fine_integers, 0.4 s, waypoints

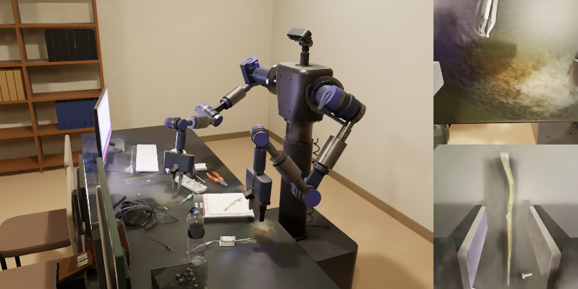R 627 -5 41, 18 18 -97, 70 -71 0, 28. L 421 474 115, 2 0 -100, -1 -100 0, 90. Camera 1028 1676 890, -32 -88 -34, -94 34 0
62737,-461,4145,-27910,-11490,-3698,2825,42144,47374,11453,31371,-123,386,8996

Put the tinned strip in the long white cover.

62749,-316,1433,-27910,-11632,-3526,2826,42137,47370,11453,31374,-128,381,8912
